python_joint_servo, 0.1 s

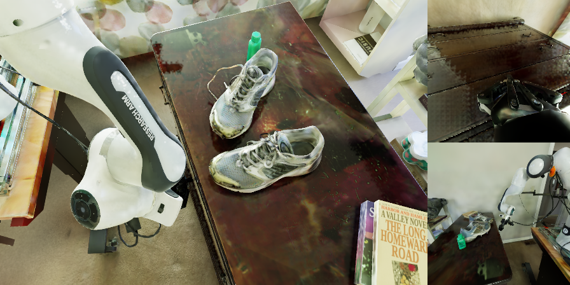R joints -16 46 -17 -115 89 134 -116, 528 -218 -103, 46 40 -79, -26 91 31, 0. Camera 577 -494 655, 3 46 -89, 100 -6 1
arm.servo_j([-0.271, 0.799, -0.292, -2.014, 1.546, 2.340, -2.023])
arm.gripper.move(0.000)

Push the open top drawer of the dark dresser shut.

arm.servo_j([-0.278, 0.821, -0.270, -1.964, 1.578, 2.332, -2.025])
